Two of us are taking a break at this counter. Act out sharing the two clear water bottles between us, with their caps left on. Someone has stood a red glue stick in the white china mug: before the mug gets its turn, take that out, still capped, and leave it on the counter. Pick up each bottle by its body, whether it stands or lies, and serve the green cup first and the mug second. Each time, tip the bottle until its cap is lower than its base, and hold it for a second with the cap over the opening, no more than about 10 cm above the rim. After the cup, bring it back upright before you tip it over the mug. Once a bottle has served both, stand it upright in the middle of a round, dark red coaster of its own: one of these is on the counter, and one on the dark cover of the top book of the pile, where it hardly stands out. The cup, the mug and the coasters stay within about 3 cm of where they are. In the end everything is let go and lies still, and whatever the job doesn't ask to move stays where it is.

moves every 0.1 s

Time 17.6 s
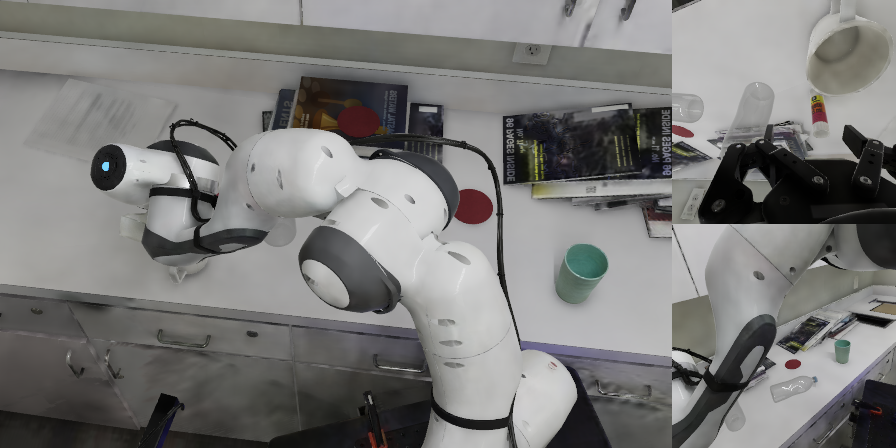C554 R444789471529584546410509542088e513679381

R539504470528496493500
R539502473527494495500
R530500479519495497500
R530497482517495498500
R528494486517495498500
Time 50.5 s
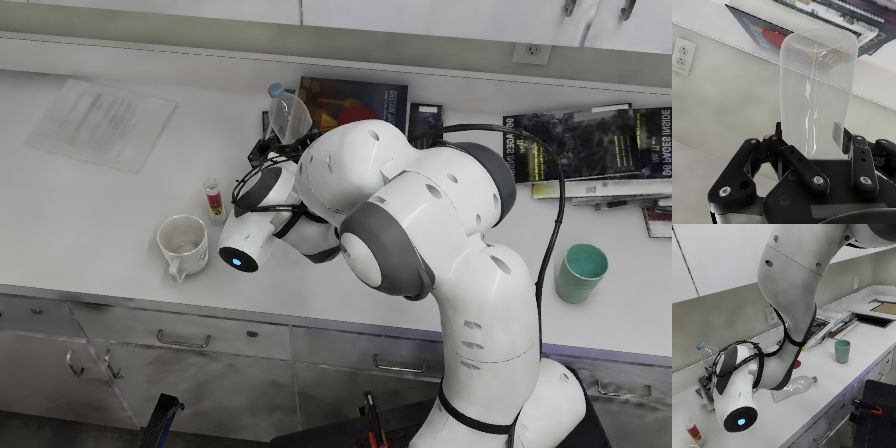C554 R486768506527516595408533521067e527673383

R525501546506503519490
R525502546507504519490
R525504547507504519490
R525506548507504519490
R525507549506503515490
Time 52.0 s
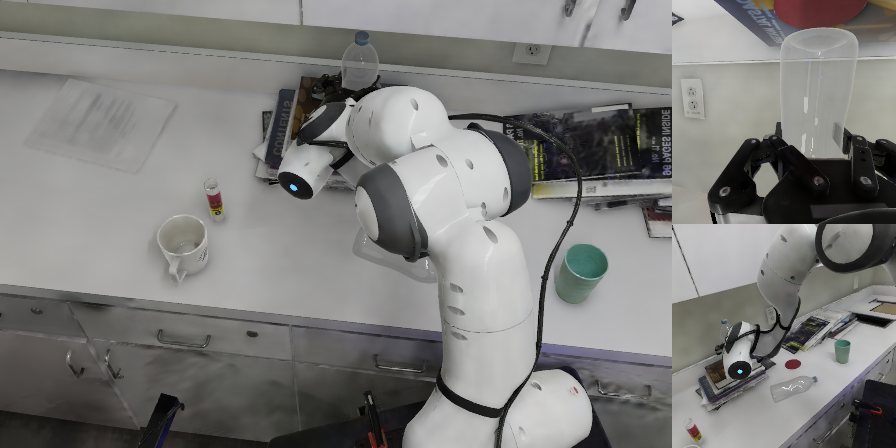C554 R515769539537516591407501537067e533682398

R501521517
R500519515
R499519513
R499519512
R499518512502498500490
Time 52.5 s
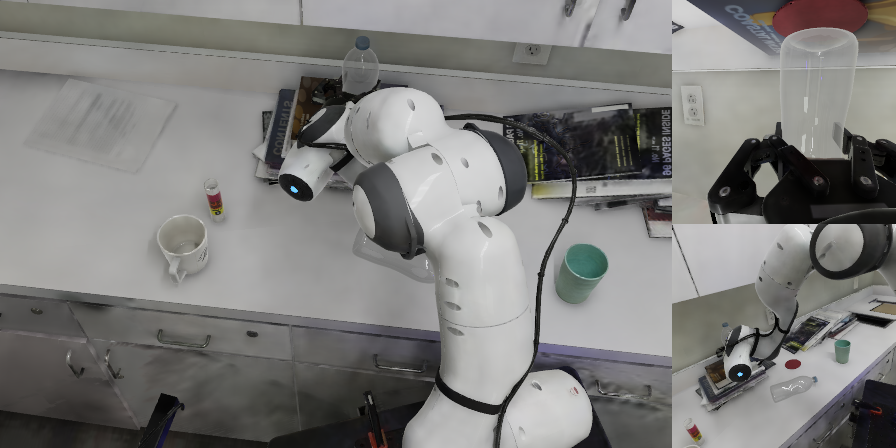C554 R516773540537517591407501538067e532685401

R499517512502498500490
R499514512502498499490
R499511512502498499490
R500509511503498499490
R500508511503498499490
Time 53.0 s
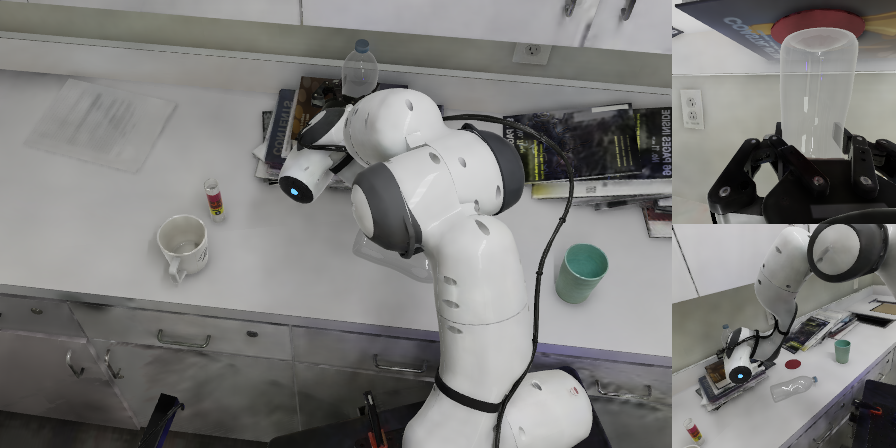C554 R515775540537518591407500538067e532686402

R500508511503498499490e503510510
R500508510502498499490e503510510
R501507509
R500505506
R499501503
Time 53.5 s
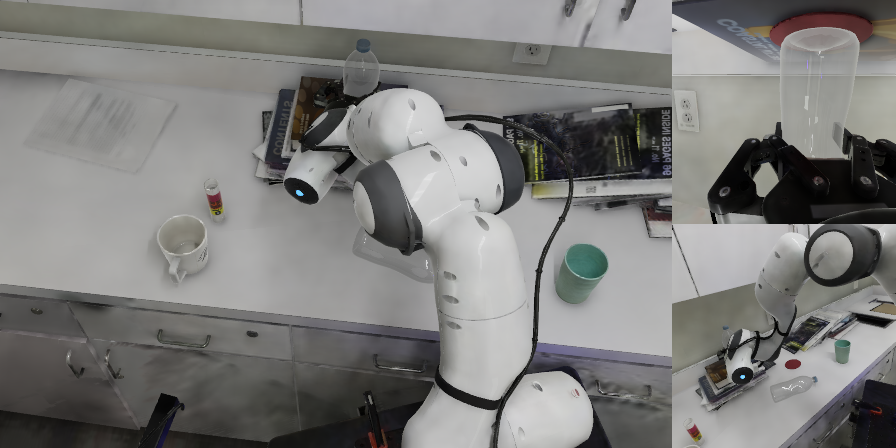C554 R516777543536516592407501536067e533688404

R497500501
R498500499
R498501499
R499501498
hold
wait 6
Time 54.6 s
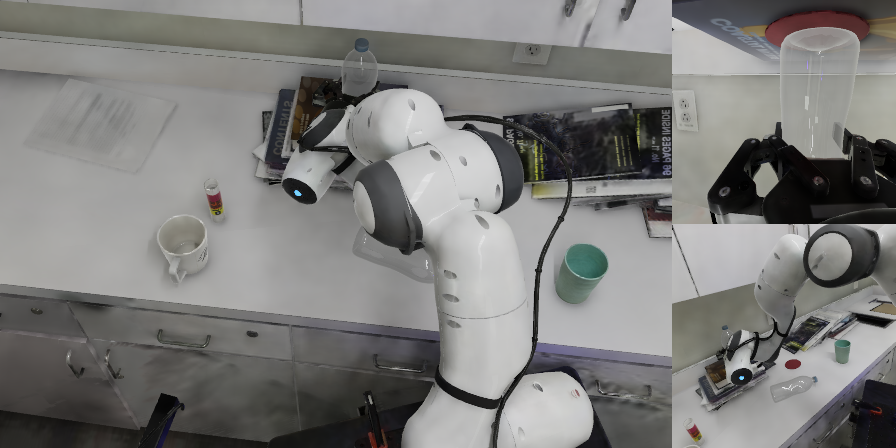C554 R515777543536515592407500536067e533688404

R500501499500500500521
R500501499500500500521
R500501499500500500521
R501500499500500500514
R503498499500500500505
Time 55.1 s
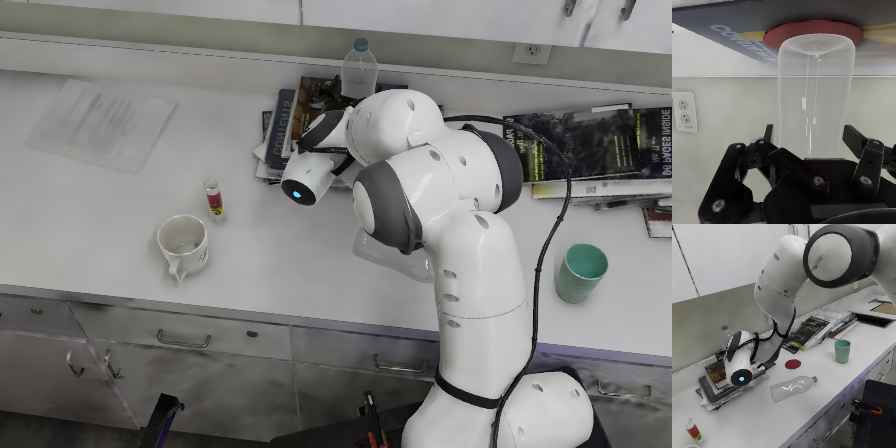C554 R515778543535516592407501536088e533689404

R503497500
R503497500
R503497500
R502497500
R501497499
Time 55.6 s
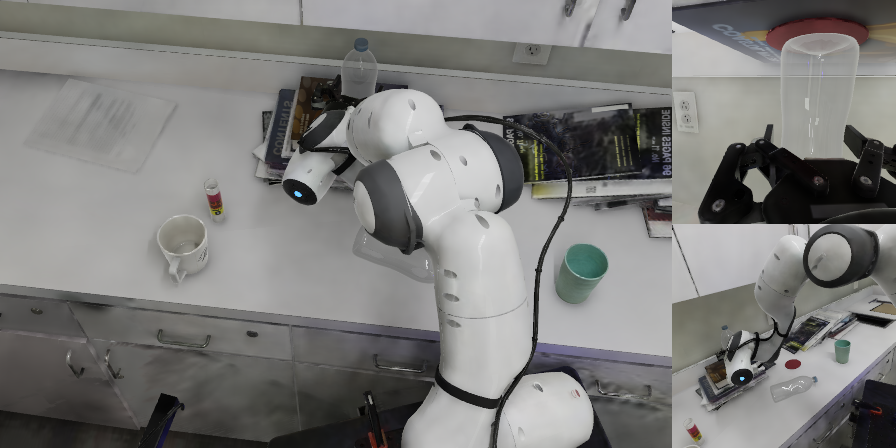C554 R515778543535516592407500536088e533688404

R500497499
R500497499
R497497492
R495496484
R490495471
R485493461
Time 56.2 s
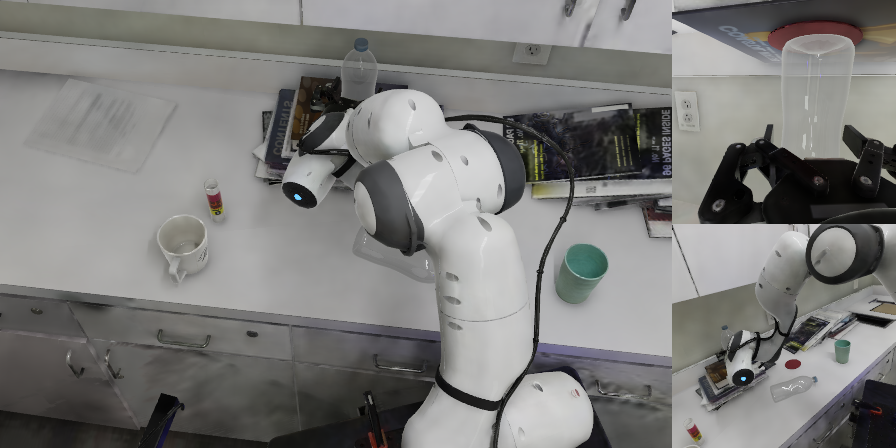C554 R514777540535516592406500535088e533686402

R483491456499500499500
R484491454497501497500
R490491458491500493500
R495492463485499489500
R498492467480498486500
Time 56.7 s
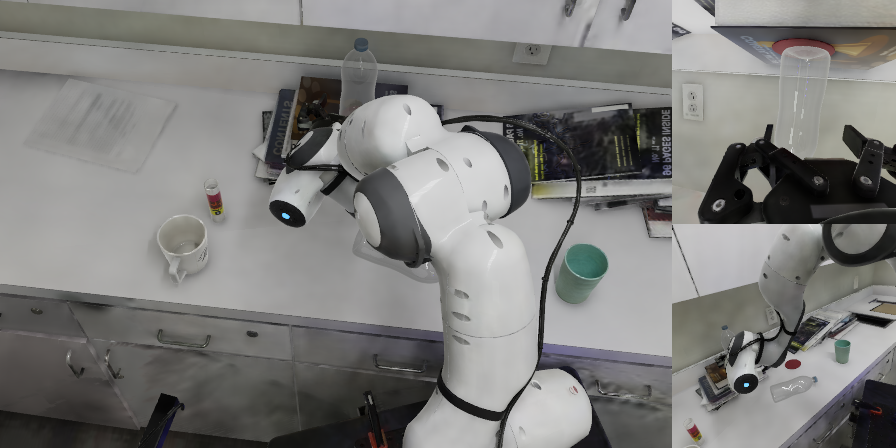C554 R508775527533520592406509532088e533679394

R498494469477497486500
R499494469475496486500
R500496469474496486500
R503497468474495487500
R504498468473494488500
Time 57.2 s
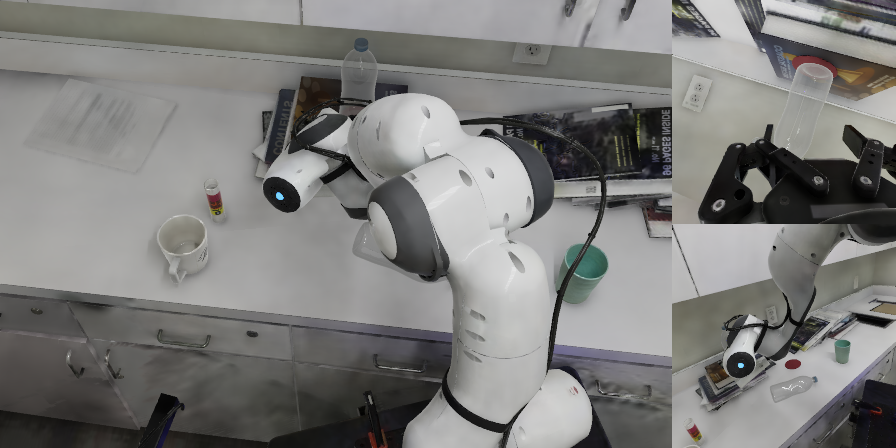C554 R508773517534540585408533521088e536672386

R506500467473493490500
R507501467473493490500
R509502466473493492500
R509504466473492492500
R509505465473491494500
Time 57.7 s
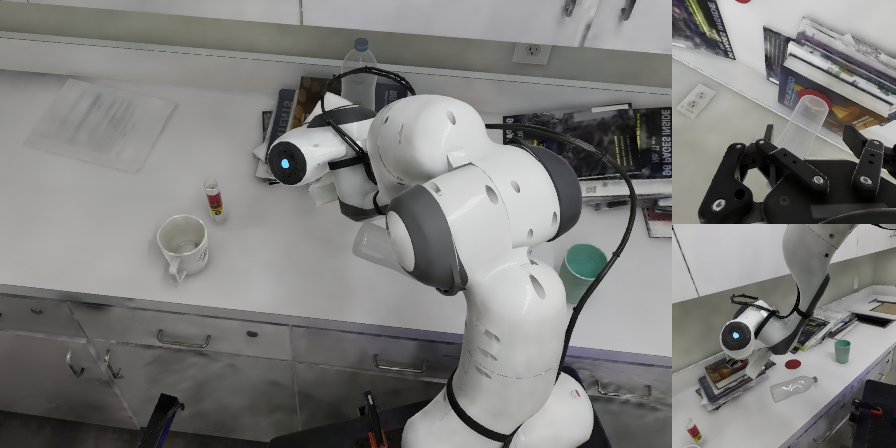C554 R512774505534562571412548501088e541667378

R510506465473490495500
R511507465473490497500
R512508465473489498500
R513509465474488500500
R513510464474487501500
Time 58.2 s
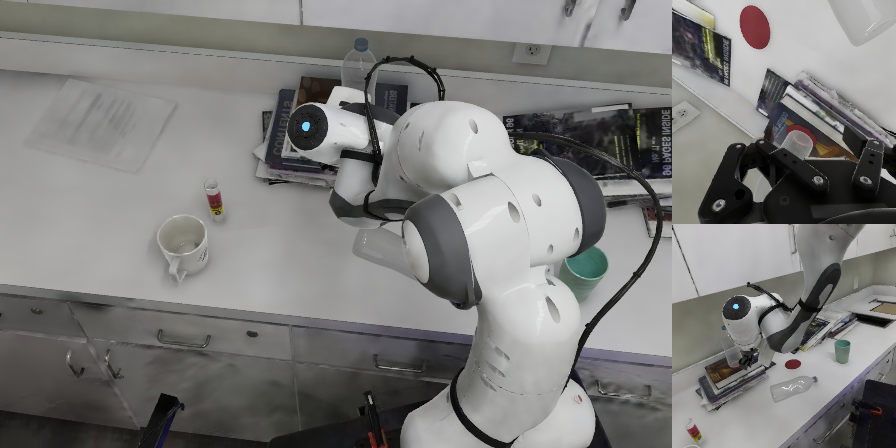C554 R518778492531581550416548475088e545664372

R514511464475486503500
R514512464476485504500
R514512464478483506500
R514513465480482508500
R515513465482480510500
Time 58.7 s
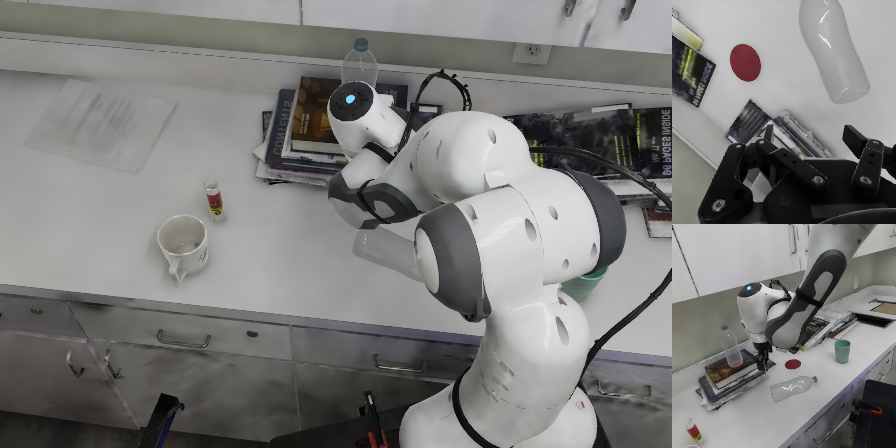C554 R525784478520594527421532448088e547662366

R515513466484479511500
R516512468487478512500
R515512470489478512500
R509507480494484510500
R508505483496484509500
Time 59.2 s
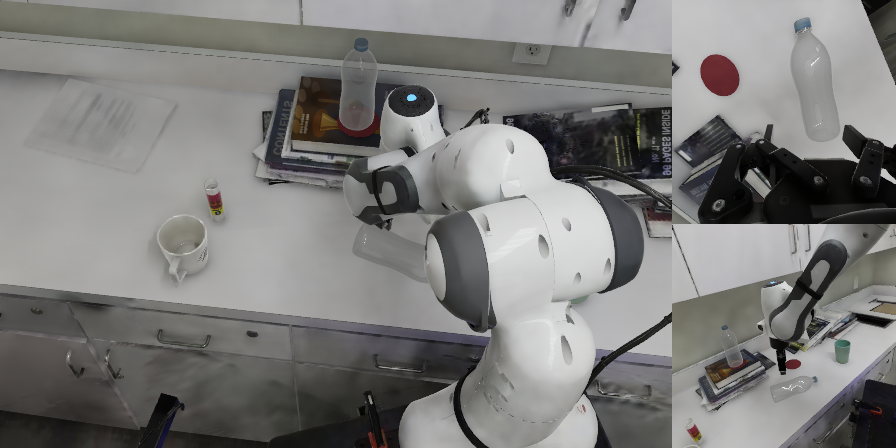C554 R532790466504599512433512426088e550660362

R505504486497485509500
R505504487498485509500
R504502492499489508500
R503501494500490507500
R502500496501491506500
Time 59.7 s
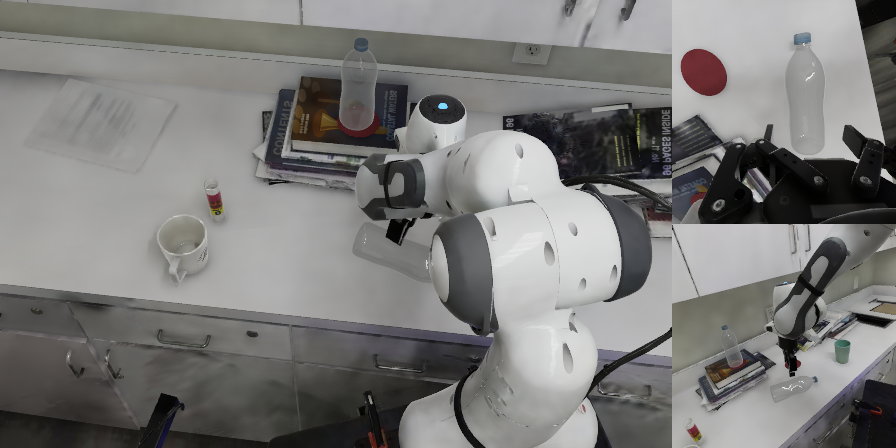C554 R536793460495600508445504417088e551660360

R501499496501492506500
R501499497501492506500
R501498498501492506500
R501498498501493506500
R500498498501493506500
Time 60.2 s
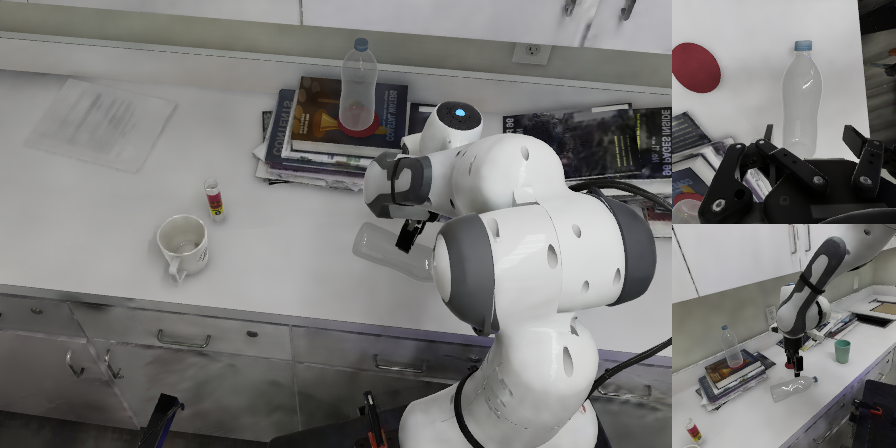C554 R538795457490599506453501412088e552660359

R498497500501495505500
R497496502502497504500
R496495504502499503500
R495494504502499503500
R495494505502499503500
